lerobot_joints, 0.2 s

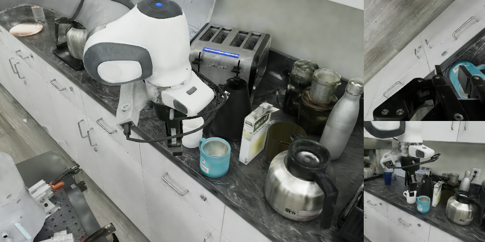R joints -14 -22 -16 -147 0 130 2, 380 -199 393, 11 5 -99, 54 84 10, 28. Camera 88 -651 925, 43 63 -65, 83 -56 0
{"j1.pos": -13.8, "j2.pos": -22.1, "j3.pos": -16.2, "j4.pos": -147.4, "j5.pos": -0.1, "j6.pos": 130.5, "j7.pos": 2.4, "grip.pos": 32}

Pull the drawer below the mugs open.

{"j1.pos": -10.8, "j2.pos": -13.2, "j3.pos": -21.2, "j4.pos": -145.7, "j5.pos": 11.6, "j6.pos": 135.8, "j7.pos": -4.0, "grip.pos": 31}
